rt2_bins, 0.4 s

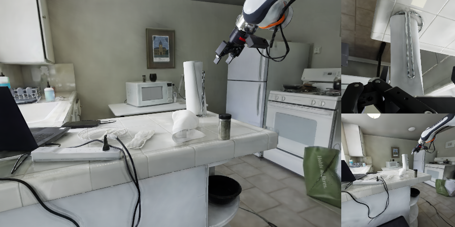R 698 -181 271, 63 -8 -77, 13 99 0, 88. Camera 231 693 248, 66 -72 -21, -75 -67 -3

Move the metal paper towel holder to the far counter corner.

0 128 128 128 128 128 128 0
